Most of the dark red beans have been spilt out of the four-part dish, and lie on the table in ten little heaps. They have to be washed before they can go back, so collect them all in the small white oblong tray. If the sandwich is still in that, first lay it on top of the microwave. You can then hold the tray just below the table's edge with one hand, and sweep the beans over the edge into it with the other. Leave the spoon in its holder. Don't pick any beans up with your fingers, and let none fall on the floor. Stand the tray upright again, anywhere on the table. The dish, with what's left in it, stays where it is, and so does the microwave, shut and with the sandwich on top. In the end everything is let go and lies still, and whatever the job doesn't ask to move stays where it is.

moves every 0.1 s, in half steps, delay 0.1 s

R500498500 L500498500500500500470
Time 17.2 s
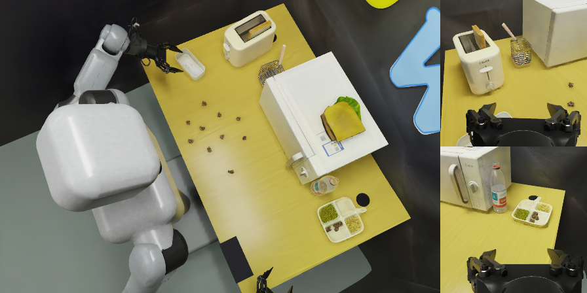C575 R552792211555560558573499432090e426769192 L457790420579561506507502400089e357766341

R500496500 L500496500500500500471
Re491480479 L500496500500500500480e486486506
Re490480481 L500498500500500500495e486486506
R496504500
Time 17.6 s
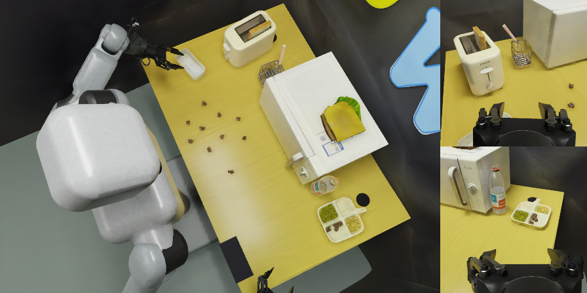C575 R553791211555560558573499431090e426768191 L457789420579561506507502400061e356765341

hold
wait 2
L502500501e497498501
L505500507501498498500e493492505
L509500518502494496500e485482512
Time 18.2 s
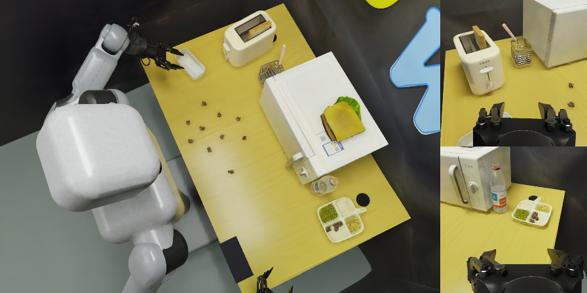C575 R553791211555560558573499432090e425767190 L458789420580560507507502400061e355764342

L511506526500492496500e479474518
L513510532499490497500e475468525
L511516540498486499500e471462530
L507522542496482498500e470456532
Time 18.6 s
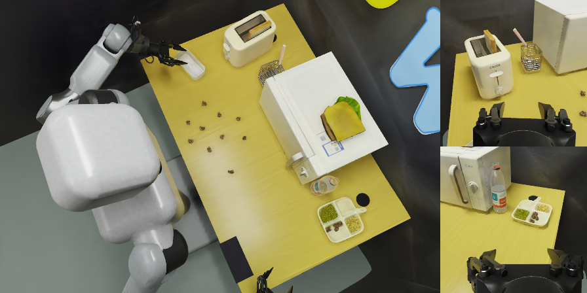C575 R553791211555560558573499432090e425767190 L461789426581557513514502401061e350758346

L501534546496478500500e469452533
L493544548494476503500e471448537
L484550548491474504500e475446539
L470560548492472507500e478446538
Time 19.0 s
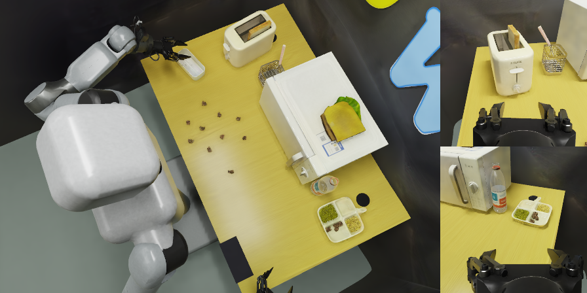C575 R553791211555560558573499432090e425767190 L461796438578557526534498406061e344747354

L458570546491470513500e482446538
L451572542490470515500e486448540
L445572536492472516500e489452537
L438572528492474519500e492458532
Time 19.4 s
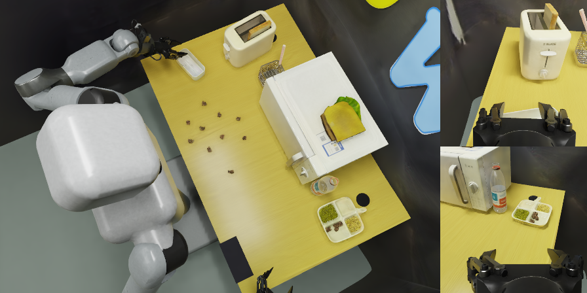C575 R553791211555560558573499432090e425767190 L453808447567564538552496415061e341738361

L439564522492476519500e496464529
L444552516494480515500e499470524
L454540510496486512500e498478517
L470526505496492507500e499486511
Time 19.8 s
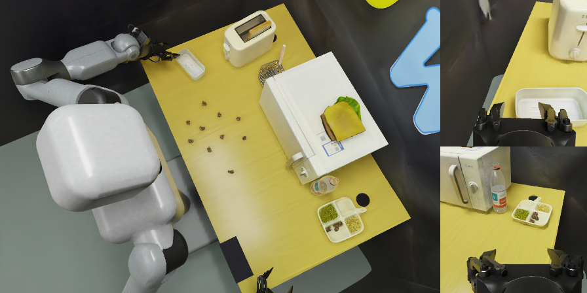C575 R553791211555560558573499432090e425767190 L442819451552573544565499424061e340731366

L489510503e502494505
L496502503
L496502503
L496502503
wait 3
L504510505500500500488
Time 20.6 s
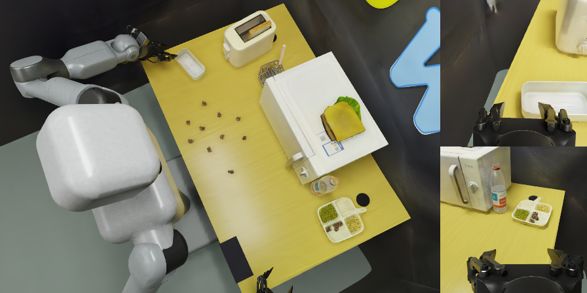C575 R553791211555560558573499432090e425767190 L440821452550574545567500426061e340730368

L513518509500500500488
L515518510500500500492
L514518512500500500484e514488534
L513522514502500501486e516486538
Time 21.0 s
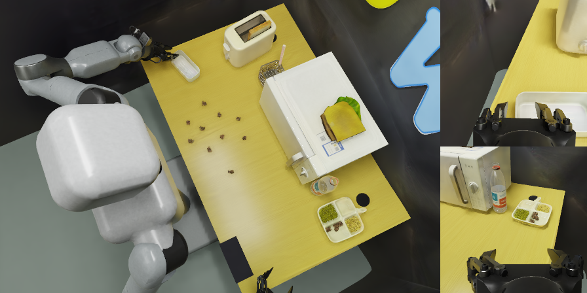C575 R553791211555560558573499432090e425767190 L443825454550574545567499426045e343731371

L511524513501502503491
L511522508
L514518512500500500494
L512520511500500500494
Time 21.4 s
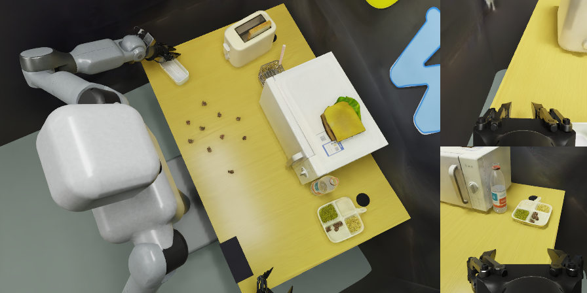C575 R553791211555560558573499432090e425767190 L445829456550575544566500425035e345730377

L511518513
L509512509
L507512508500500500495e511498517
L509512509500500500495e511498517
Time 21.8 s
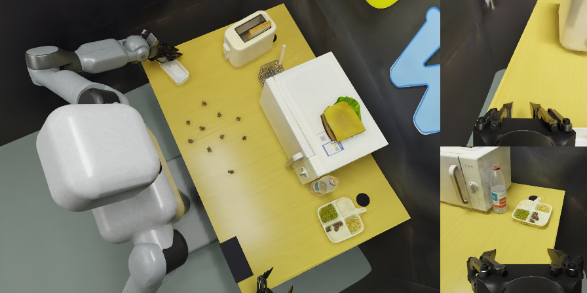C575 R553791211555560558573499432090e425767190 L447832457550575544566500425030e348732379

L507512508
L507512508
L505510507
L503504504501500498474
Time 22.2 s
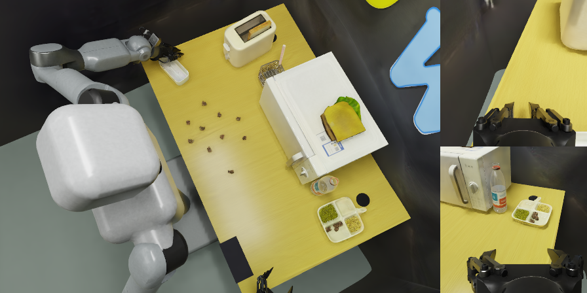C575 R553791211555560558573499432090e425767190 L448834459550575544566500425027e350732382

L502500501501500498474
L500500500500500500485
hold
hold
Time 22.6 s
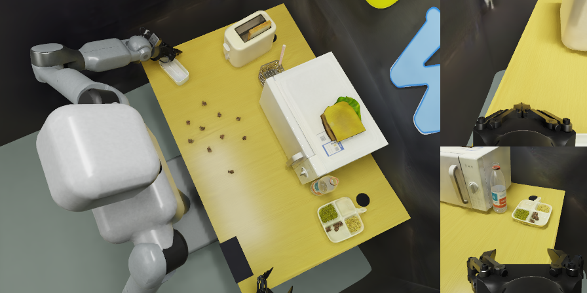C575 R553791211555560558573499432090e425767190 L449834459550574544566500425000e350732382

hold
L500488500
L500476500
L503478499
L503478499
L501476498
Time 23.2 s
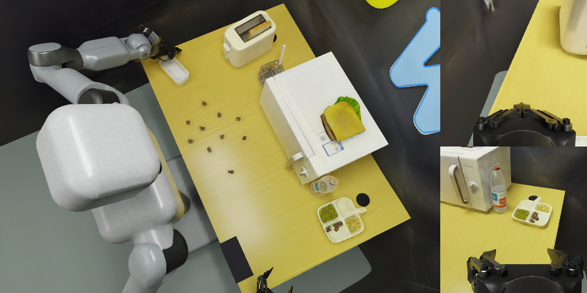C575 R553791211555560558573499432090e425767190 L449831459550574544566500425000e349731382

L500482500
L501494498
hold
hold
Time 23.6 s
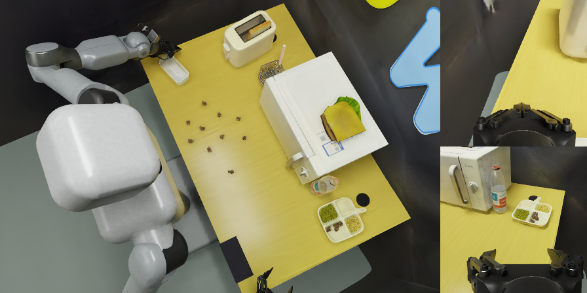C575 R553791211555560558573499432090e425767190 L449828460550574545566500425000e348730381

hold
L492492494500500500514
L484486487500500500512
L481484485500500500510
L489486487
L486488488500500500518e489478494
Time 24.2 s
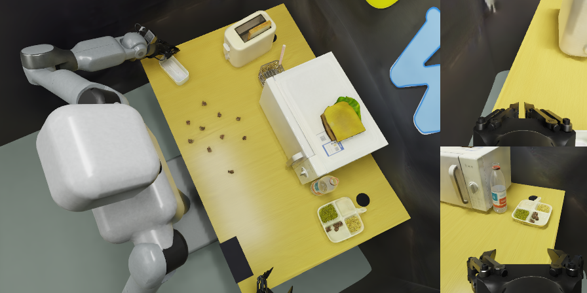C575 R553791211555560558573499432090e425767190 L445826457550574545567500425011e345728378

L482488486500500500518e486476493
L478488486500500500512
L478488486
L478488486
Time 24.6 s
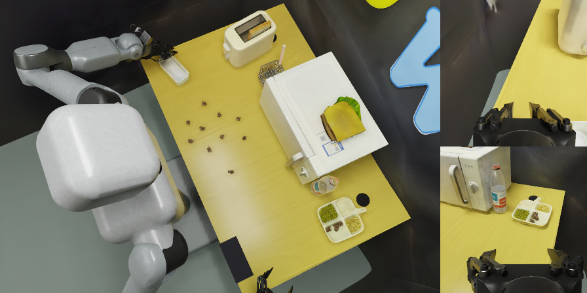C575 R553791211555560558573499432090e425767190 L441824455550574545567500426029e343725375

L481488485
L489492490
L487496491500500500507e493482496
L481498490500500500507e490480493
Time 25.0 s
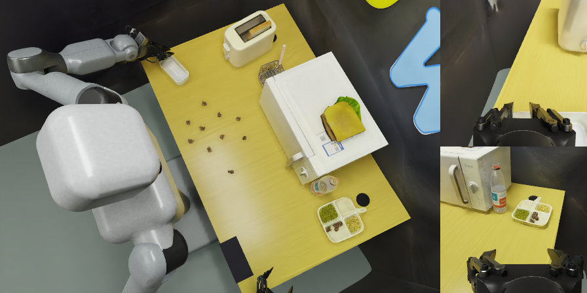C575 R553791211555560558573499432090e425767190 L438822452550574545567500426030e340723372

L474502489499500502505
L475500487
L475500487
L477500488
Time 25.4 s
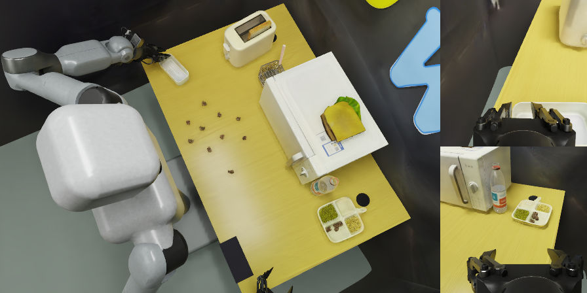C575 R553791211555560558573499432090e425767190 L433822450549575545567500426035e338720369

L476502490501500498505
L476502490501500498505
L473506488
L475504491
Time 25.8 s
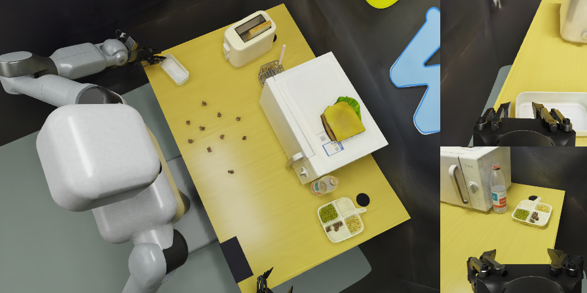C575 R553791211555560558573499432090e425767190 L427823448550574545567500426039e336718365

L473504490
L477504492500498500500
L492514502499498502496
L506520510
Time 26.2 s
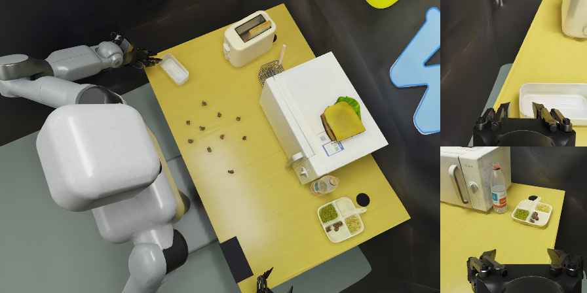C575 R553791211555560558573499432090e425767190 L423824446549574545568499427039e334717363

L513522514
L510522512
L511520513502500501494
L511520513502500501494
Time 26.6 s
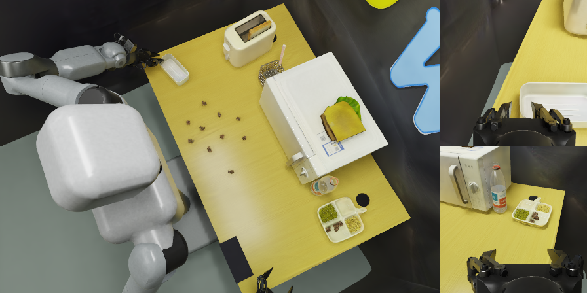C575 R553791211555560558573499432090e425767190 L425828448549575545568500427036e336720366

L511518513
L508514511
L508512511500500500495
L509512509500500500495
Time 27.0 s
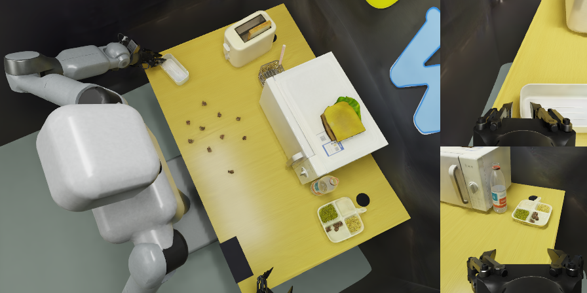C575 R553791211555560558573499432090e425767190 L427832450549575545568500427031e338723369

L509512509
L509512509
L507510508
L503504506501500498473
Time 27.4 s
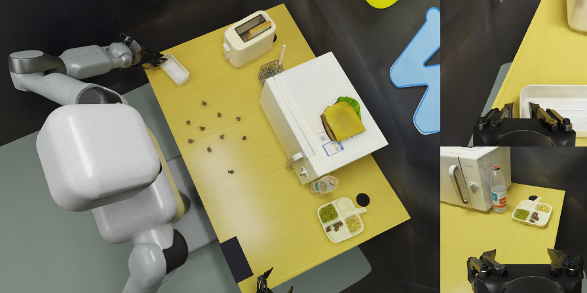C575 R553791211555560558573499432090e425767190 L429834451549575545568500426027e340724371

L500500504501500498473
L499500502500500500485
hold
hold
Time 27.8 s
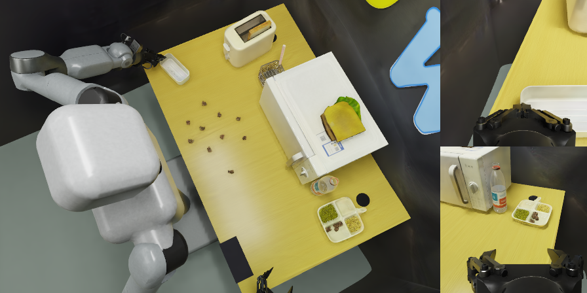C575 R553791211555560558573499432090e425767190 L429834452550574545568500426002e340725371

hold
L498490499
L498478499
L500480500
L504476500
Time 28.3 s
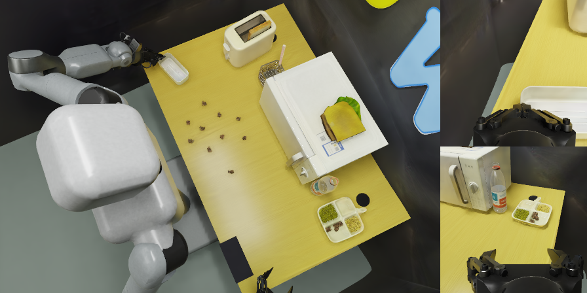C575 R553791211555560558573499432090e425767190 L429832452549575545568500427002e339724371

L503472499
L504480500
L505492498
L505496498
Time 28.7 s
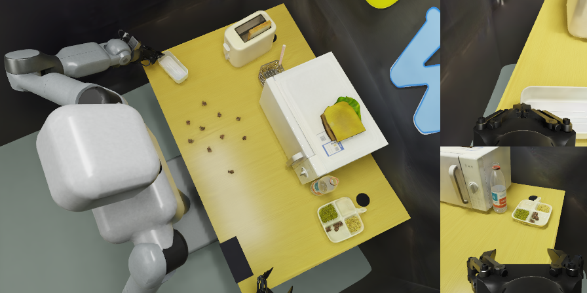C575 R553791211555560558573499432090e425767190 L428829452549575546568501427001e339722370

L504496497
L504496497
L503498499
hold
hold
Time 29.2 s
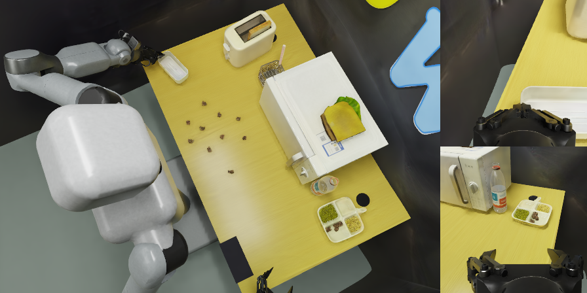C575 R553791211555560558573499432090e425767189 L429828452549575545568500427001e339722370

hold
R497498501500498500500 L513502498500504500499
R496496503499496502500 L525502495500508500499
R496494503499496502500e492464460 L531504494500510500499
R496494503499496502500e488454451 L525504495500510500499
R490504502497494505500 L523504494498510499499
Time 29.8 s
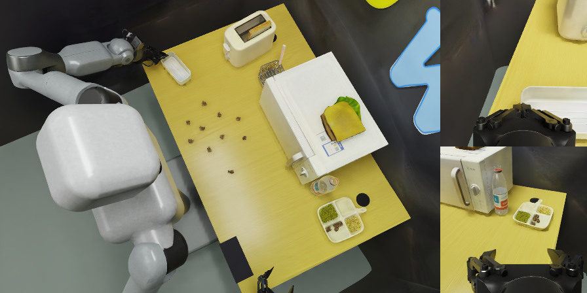C575 R553790212554560559574499433090e424764186 L434829451552574543564500423001e340722372

R494500503498494504500 L525504495500510500499
R495496504499494502500e497460462 L528506494500510500499
R494496503501494503500e495450454 L529506493500510500499
R489504499497494505500 L528504494500510500499
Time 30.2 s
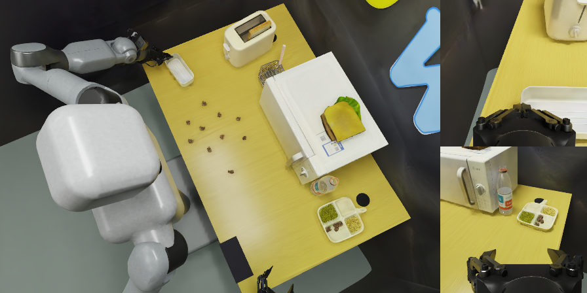C575 R552788213551561561577500436090e424757179 L439829449555574538558499419001e342722376

R494502499497494505500 L528504494498510499499
R497498501e501468473 L517504498500508500499
R497496501499496502500e498460470 L517504498500508500499
R490500502498494504500 L523504494499510502499
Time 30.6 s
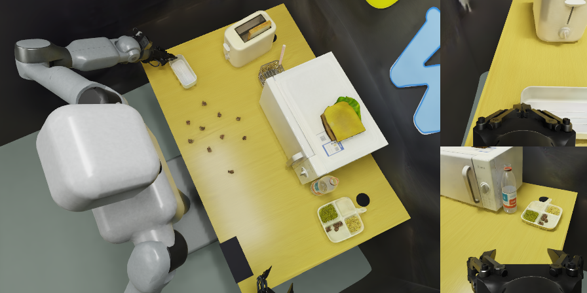C575 R551787213547562562579501439090e424751173 L444830448558574534553498415001e344722380

R492498502498494504500 L528502494500510500499
R494496503498494504500e508466472 L528504494500510500499
R496494503498494504500e508458468 L526508493499510502499
R493498501498492504500 L528504494500510500499
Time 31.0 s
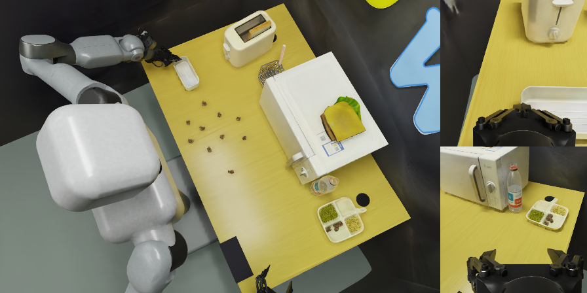C575 R549786215543564564582502442090e425746169 L450830447560574529546498411001e347722384

R496498500 L520502497500508500499
R497496501499496502500 L518506496500508500499
R496492503498494504500e511462474 L522504496500510500499
R496492503498494504500e511454470 L525504495500510500499
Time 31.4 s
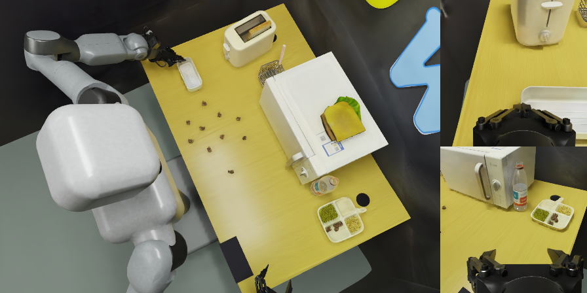C575 R549785216540564565584503446090e427742166 L455831445562574525540497409001e350721388

R494498499496492503500 L527504496500510500499
R494496499498492504500 L528506494500510500499
R495494502498494504500 L527506496500510500499
R497494501e509468482 L518504496500508500499
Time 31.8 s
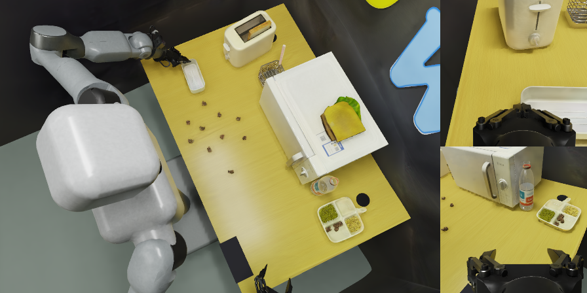C575 R547784216535566566587504450090e429735161 L461832444564574520533497406001e354721392

R496494503499494502500e510462481 L515504492500506500499
R492496502498492504500 L518506487499506502499
R494492503498492504500 L524506485500508500499
R494492503498492504500 L526504484500508500499
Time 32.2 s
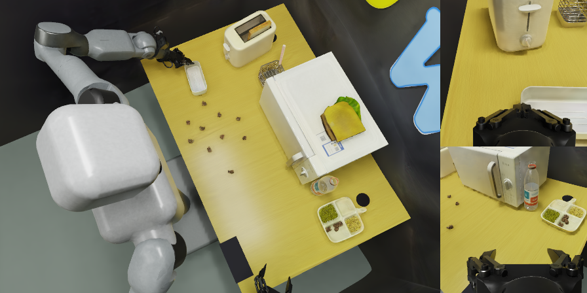C575 R546783218531567568589505454090e432730158 L465832442565574517529497404001e357721395

R496492503498492504500e519462481 L522506484499508502499
R497494501e514460482 L515504490
R494496499497494505500 L507504486
R493492505497490505500 L505506478
